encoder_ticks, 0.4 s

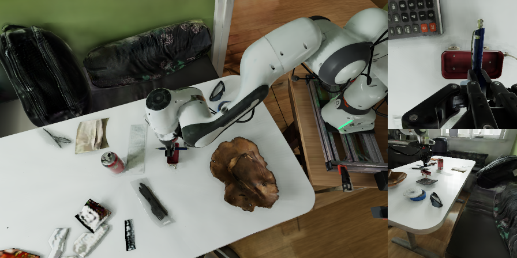R joints 9 56 12 -64 -11 121 18, 737 214 98, -1 0 -100, -4 100 0, 11. Camera 630 518 878, 3 -45 -89, -100 -6 0
2148,2690,2181,1325,1927,3420,2252,11

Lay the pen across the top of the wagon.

2152,2716,2178,1336,1922,3441,2251,0
